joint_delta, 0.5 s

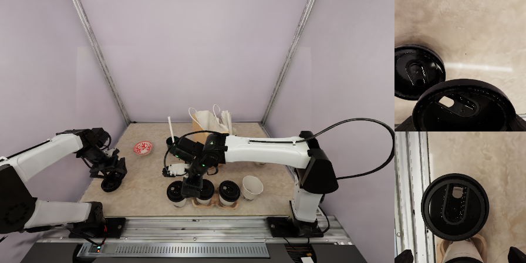R joints 74 110 98 -56 -4 -13, 112 39 160, 2 38 -93, 100 -3 1, 94. L joints 4 70 51 -70 10 -5, 189 384 113, 2 -17 -98, 17 -97 18, 90. Camera -155 -4 663, 77 0 -64, 0 -100 0

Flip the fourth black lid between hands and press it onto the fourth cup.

R451306251774414482499 L390438497496687379496
